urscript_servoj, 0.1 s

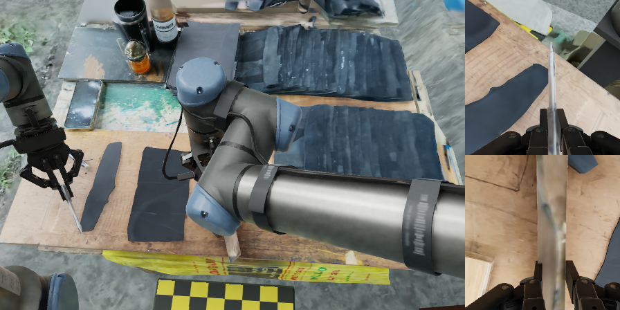R joints -22 -123 -90 -59 92 -129, 362 85 49, -3 -1 -100, -28 96 0, 24. L joints -73 -101 -123 -87 88 156, 293 418 46, -63 -22 -75, -56 79 24, 11. Camera 53 14 736, 45 4 -89, 5 -100 -2
servoj([-0.3834, -2.1432, -1.5719, -1.0213, 1.5995, -2.2497]) # right
rq_move(184) # right
servoj([-1.2808, -1.7715, -2.1487, -1.5174, 1.5412, 2.7243]) # left
rq_move(223) # left

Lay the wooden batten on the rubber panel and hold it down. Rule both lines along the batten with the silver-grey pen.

servoj([-0.3869, -2.1304, -1.5918, -1.0122, 1.5914, -2.2707]) # right
rq_move(255) # right
servoj([-1.2852, -1.7921, -2.1295, -1.5103, 1.5644, 2.8289]) # left
rq_move(255) # left
